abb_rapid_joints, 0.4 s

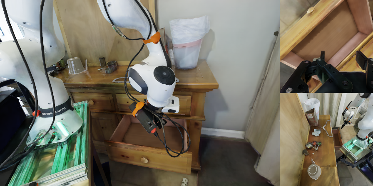R joints -29 27 9 -141 48 150 -83, 394 -70 -107, 1 47 -88, -30 84 45, 67. Camera 208 -583 347, 24 85 -46, 94 -32 -11
MoveAbsJ [-28.9,27.0,9.3,-141.0,48.5,150.0,-83.0], vmax, fine, tool0;
g_MoveTo 66.7;

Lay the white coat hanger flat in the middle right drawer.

MoveAbsJ [-13.0,-2.2,8.0,-155.0,28.2,150.5,-24.9], vmax, fine, tool0;
g_MoveTo 48.4;
